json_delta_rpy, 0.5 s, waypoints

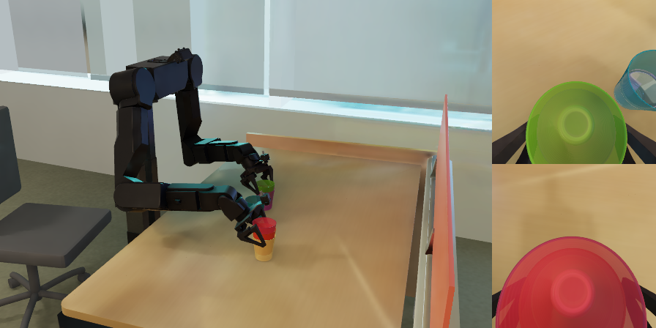R 510 -314 78, 70 11 -71, 15 -99 0, 96. L 396 41 79, 62 -34 -71, -49 -87 -1, 73. Camera 933 -1674 836, -32 88 -34, 94 34 0

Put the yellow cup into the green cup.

{"right": {"position": {"x": 0.1, "y": 0.3, "z": 0.1}, "rotation": {"roll": -0.3, "pitch": 0.3, "yaw": 0.3}, "grip": 0.64}, "left": {"position": {"x": -0.1, "y": -0.1, "z": -0.3}, "rotation": {"roll": -0.1, "pitch": 0.6, "yaw": 0.2}, "grip": 0.62}}
